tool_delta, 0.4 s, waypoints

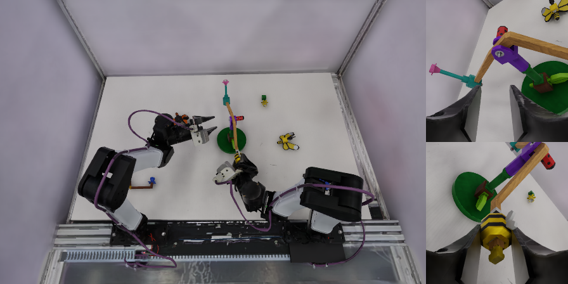R 68 855 392, -32 10 94, 68 -67 30, 34. L -25 792 509, 94 6 34, 22 65 -72, 33. Camera 968, -3 88 48, 100 3 0

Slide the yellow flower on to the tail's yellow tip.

R500500500500500500466 L413467546491520541500
